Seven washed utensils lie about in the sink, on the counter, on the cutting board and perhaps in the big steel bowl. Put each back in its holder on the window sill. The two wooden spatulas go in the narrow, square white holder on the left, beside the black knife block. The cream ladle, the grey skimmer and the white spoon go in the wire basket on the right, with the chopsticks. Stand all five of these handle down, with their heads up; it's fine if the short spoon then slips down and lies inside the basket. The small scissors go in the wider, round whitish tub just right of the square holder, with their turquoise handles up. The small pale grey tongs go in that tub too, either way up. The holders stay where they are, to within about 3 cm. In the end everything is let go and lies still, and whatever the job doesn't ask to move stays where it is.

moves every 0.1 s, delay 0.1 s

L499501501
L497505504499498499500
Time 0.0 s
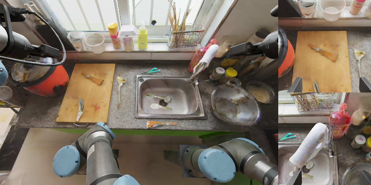C563 R593585332501586552600501498088 L409589337503588548600498498088

L494512508497495499500
L491519512496492498500
L488525516495490498500
L487531520495488497500
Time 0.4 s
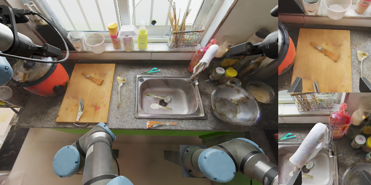C563 R593585332501586552600501498088 L407593340501589545600497505088

L487537524494485498500
L489542526493483498500
L490547528493482499500
L493551529494481500500
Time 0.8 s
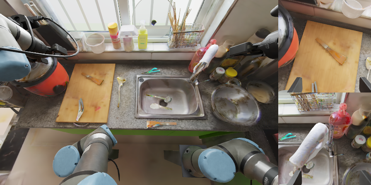C563 R593585332501586552600501498088 L402606349495593538597495524088

L497554529495480501500
L501556529496479502500
L504557528497479502500
L507558525499479503500
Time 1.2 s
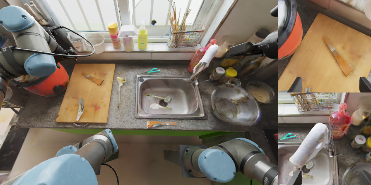C563 R593585332501586552600501498088 L401626360485594529588499548088

L511557522500479504500
L514556519501479505500
L516553516502480506500
L517550512503481506500
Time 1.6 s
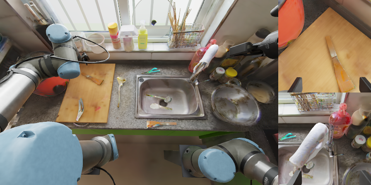C563 R593585332501586552600501498088 L405646368473593524572503570088

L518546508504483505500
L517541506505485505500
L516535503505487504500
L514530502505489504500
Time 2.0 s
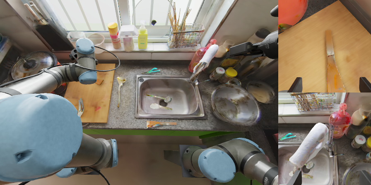C563 R593585332501586552600501498088 L411663371462590522555503583088

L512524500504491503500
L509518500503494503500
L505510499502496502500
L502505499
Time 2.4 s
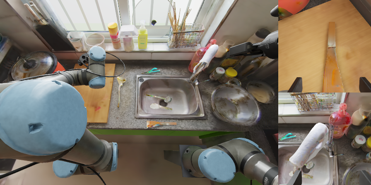C563 R593585332501586552600501498088 L415671371456587522546500589088

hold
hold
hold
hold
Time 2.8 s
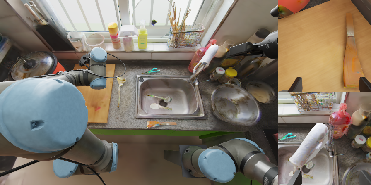C563 R593585332501586552600501498088 L416671371455587523545500589088

hold
L499502506500500500463
L497504511500500500463
L497504512500500500463
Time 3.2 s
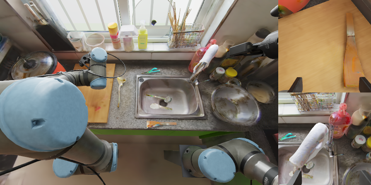C563 R593585332501586552600501498088 L415672372455587522545500589079

L496504512500500500480
L496504513500500500495
L496503513
L497503512
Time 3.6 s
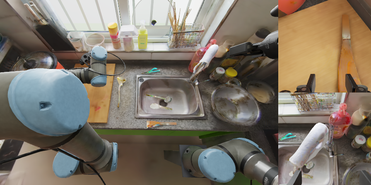C563 R593585332501586552600501498088 L414674376455587522545500589050

L496504513
L496504512
L496504513
L497504513
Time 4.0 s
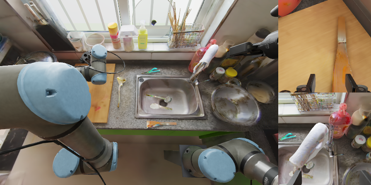C563 R593585332501586552600501498088 L413675380455587522545500589050

L497504512
L496504512
L496504513
L496504512
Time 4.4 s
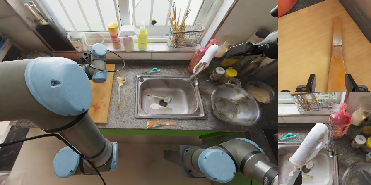C563 R593585332501586552600501498088 L412677384455587522545500589050

L496506510
L494508510
L494508509
L494508506
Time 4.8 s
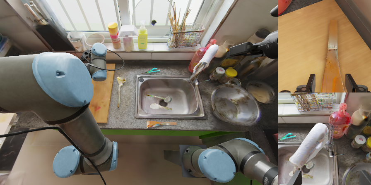C563 R593585332501586552600501498088 L410680388455587522545500589050

L494509504
L494510504
L495509504
L495508504
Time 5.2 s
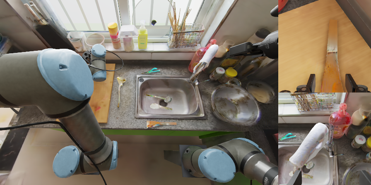C563 R593585332501586552600501498088 L409683389455587522545500589050

L497505503
L498503502
L499501501
hold
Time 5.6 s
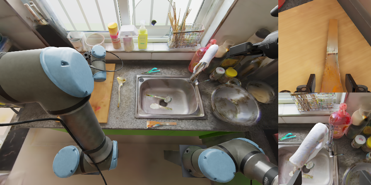C563 R593585332501586552600501498088 L408685390455587522545500589050

hold
L499500501500501500460
L499500501500501500460
L500500500500500500460
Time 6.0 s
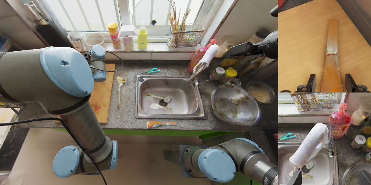C563 R593585332501586552600501498088 L407685390455587523545500589042

L500500499500500500467
L501500499500500499482
L501500500500501499491
hold
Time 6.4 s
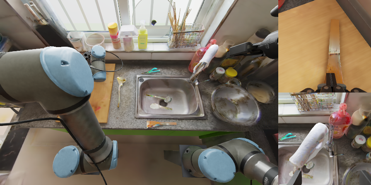C563 R593585332501586552600501498088 L407685390456587523545500589001

hold
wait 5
L500494500
L500488500
L500482500
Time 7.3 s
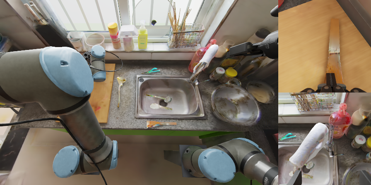C563 R593585332501586552600501498088 L408684390456587523546500589001

L499480501
L499481501
L499485502
L500491502
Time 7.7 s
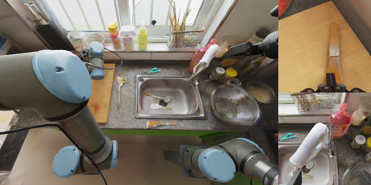C563 R593585332501586552600501498088 L407679390456587522546500589001

L500495502
L500497501
L500497501
L500497501
L500497501
L500498501
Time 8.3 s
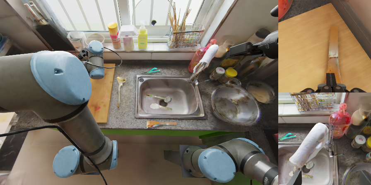C563 R593585332501586552600501498088 L407677390456587523546500589001

hold
hold
hold
L500500500500500500540
L500500500500500500540
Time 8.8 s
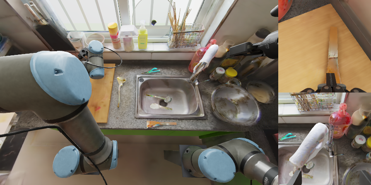C563 R593585332501586552600501498088 L407677390456587523546500589001

L500500500500500500540
L500500500500500500536
L500500500500500500523
L500500500500500500511
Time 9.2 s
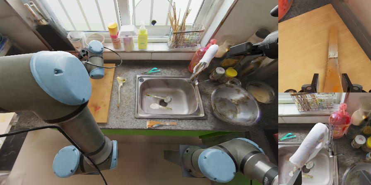C563 R593585332501586552600501498088 L407677390456587523546500589045

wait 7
L500505502
L499509503500499500500
L499514504
L499515503
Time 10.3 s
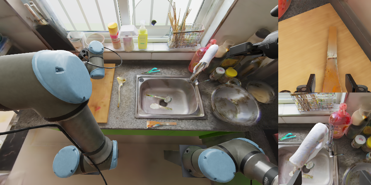C563 R593585332501586552600501498088 L407678391456587523545499589050

L499515503499499500500
L499515502
L499510501
L500510500
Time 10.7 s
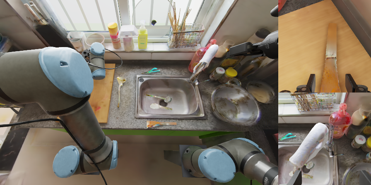C563 R593585332501586552600501498088 L407683392456587522544500590050

L500510500
L500509500
L500506499
L500504499
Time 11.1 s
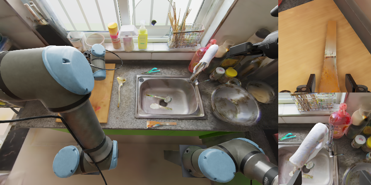C563 R593585332501586552600501498088 L407685393456587522544500590050

L500504499
L500503499
L500503499500500500460
L500503499500500500460
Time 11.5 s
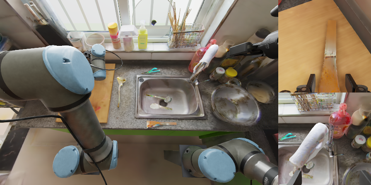C563 R593585332501586552600501498088 L407686393456587522544500590050

L500502499500500500460
L500501499500500500467
L500501499500500500470
L500501499500500500470
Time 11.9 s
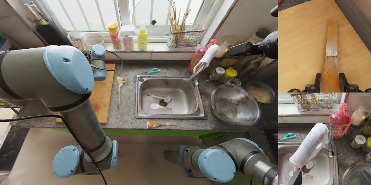C563 R593585332501586552600501498088 L407686393456587522544500590031

L500501499499500500470
hold
hold
hold
hold
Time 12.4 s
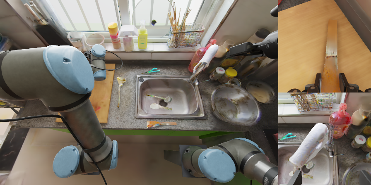C563 R593585332501586552600501498088 L407686392456587522544500590031

L500495499
L500489499
L500483500
L500481502
L500480502
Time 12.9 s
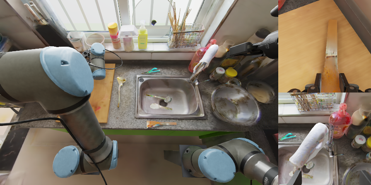C563 R593585332501586552600501498088 L407683392456587521544501590031

L500485502
L500490502
L500496502
L500497501
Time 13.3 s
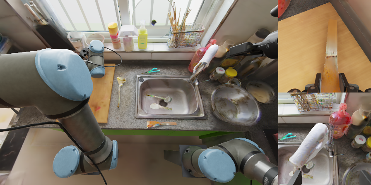C563 R593585332501586552600501498088 L407679392456587521544501590031

L500497502
L500497501
L500498501
hold
hold
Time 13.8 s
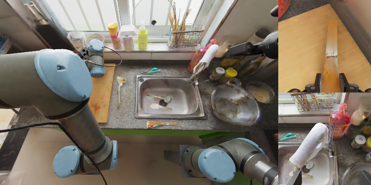C563 R593585332500586552600501498088 L407678392456587522544500590031

hold
L499497501502498499490
L497489505506494496490
L493476510512488492490
L490462515518482487490
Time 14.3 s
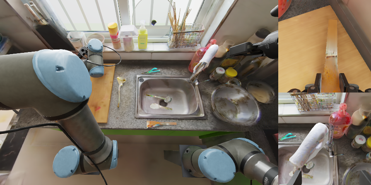C563 R593585332500586552600501498088 L406676393457587524540495591031

L487449519522478483490
L484437520526475480490
L483428519527473478490
L482421517528473476490
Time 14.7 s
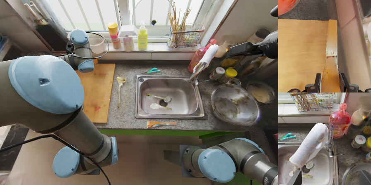C563 R593585332500586552600501498088 L402657400468587538509463593031

L483416513528474475490
L484415508527476475490
L487418504525479477490
L489425501521482479490
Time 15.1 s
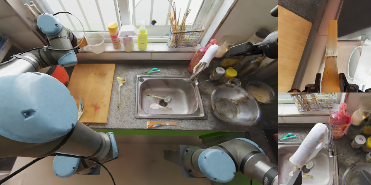C563 R593585332500586552600501498088 L396628404479579558466438571031

L491436498518486482490
L494449497513490486490
L496469497509494491490
L499486499503497496490
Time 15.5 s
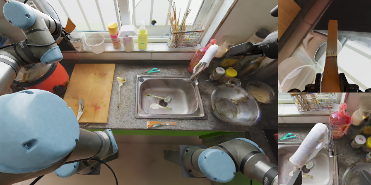C563 R593585332500586552600501498088 L393606403484569571442436550031

L499497500
hold
hold
hold
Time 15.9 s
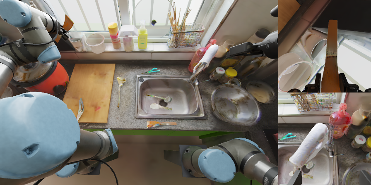C563 R593585332500586552600501498088 L393603403484568572439436547031

L499500501
L497499505501498497490
L495497511502494494490
L493496517503491489490
L492494522503488487490
L491494526503486484490
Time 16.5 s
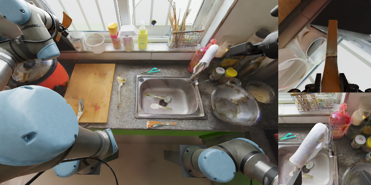C563 R593585332500586552600501498088 L391602407485568572431441541031

L490495530503484482490
L489495532504483481490
L489496534504482480490
L489496534504482479490
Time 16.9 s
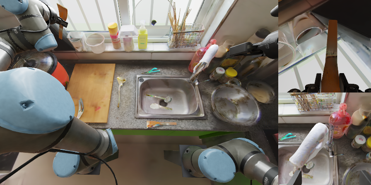C563 R593585332500586552600501498088 L388600418485568572412457522031

L489498534504482479490
L490499533504483479490
L490500531504483481490
L492500528503485482490
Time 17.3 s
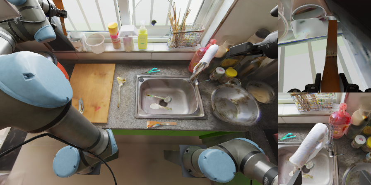C563 R593585332500586552600501498088 L384599430487568572402482499031

L493501525503487485490
L494501520502489487490
L496502515502492490490
L498501509501495494490
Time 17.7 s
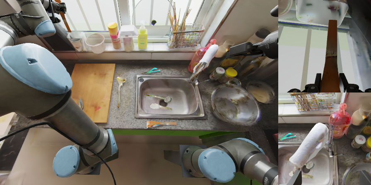C563 R593585332500586552600501498088 L381599439488568573401500483031

L499501505501498497490
hold
hold
hold
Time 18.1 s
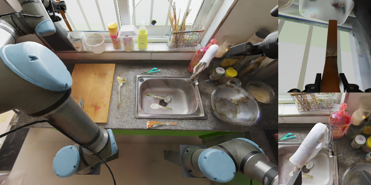C563 R593585332500586552600501498088 L381599441488567573402505480031

hold
L500507500
L500513500
L500518499
L500518500
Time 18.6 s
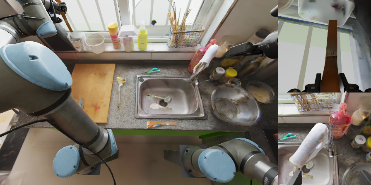C563 R593585332500586552600501498088 L381602441488567573402505480031

L500516500
L500516500
L501516499
L501518499
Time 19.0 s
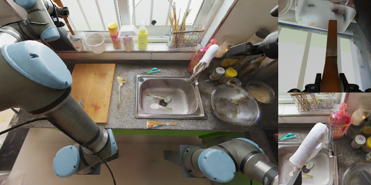C563 R593585332500586552600501498088 L381607441488567573402505480031

L501518499
L500517500
L500517500
L500517500
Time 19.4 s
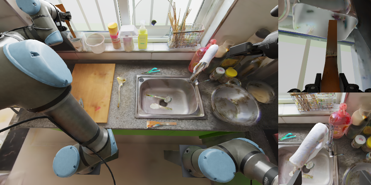C563 R593585332500586552600501498088 L381613441488567573402505480031

L501518499
L501518499
L501516500
L500516500
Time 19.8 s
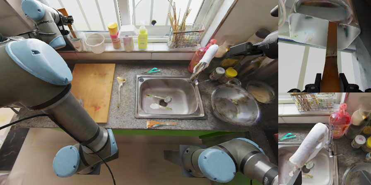C563 R593585332500586552600501498088 L381619441488567573402505480031

L500517500
L501518499
L501518499
L501516499
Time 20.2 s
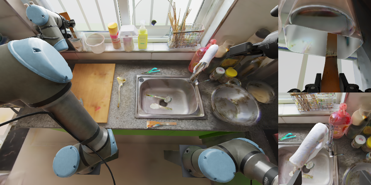C563 R593585332500586552600501498088 L381624441488567573402505480031

L500513500
L500509500
L500505500499500500514
L501503499499500500513
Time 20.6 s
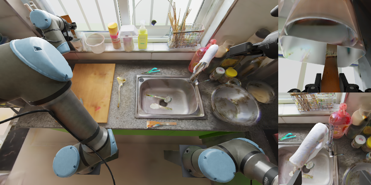C563 R593585332500586552600501498088 L381628441488567573402505480031

L501501499499500500513
L501500500500500500507
hold
hold
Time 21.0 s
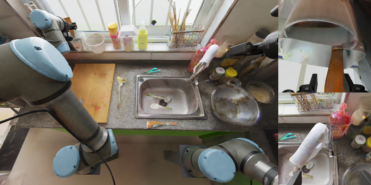C563 R593585332500586552600501498088 L381629441488568573402505480044

hold
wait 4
L501496495
L502492491
L501491491
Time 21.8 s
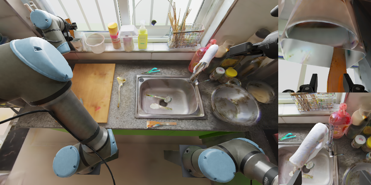C563 R593585332500586552600501498088 L381628440488568573402505480044

L500490492
L501490491
L501490491
L501490492
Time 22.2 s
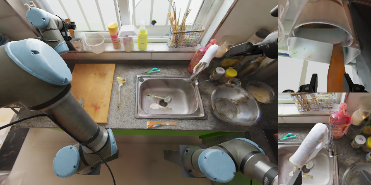C563 R593585332500586552600501498088 L382625437488568573402505480044

L500488492
L501485493
L500485496
L500491499
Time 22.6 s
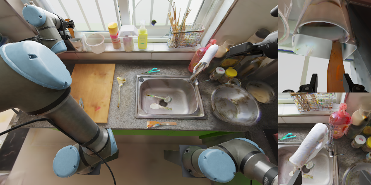C563 R593585332500586552600501498088 L382621434488568572402505480044

L499494500
L499498500
L499498500
L499498500
L499498500
L499498500
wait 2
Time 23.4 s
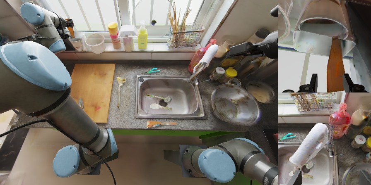C563 R593585332500586552600501498088 L382619434488568573402505480044

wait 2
L516504496498503500500
L557515483493510500500
L611531459485520500500
L652544429478529500500
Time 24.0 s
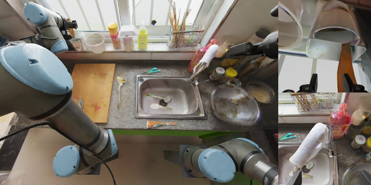C563 R593585332501586552600501498088 L394622430493572570401504487044

L606531445484521501500
L608534428484523501500
L612540405481527502500
L599535415484524501500
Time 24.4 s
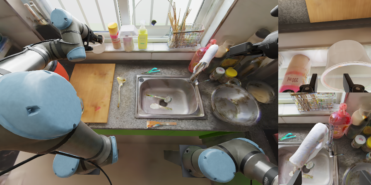C563 R593585332501586552600501498088 L437635405511585551401503517044

L576530417486521502500
L562528420487519502500
L561527416487519502500
L525512461494509501500
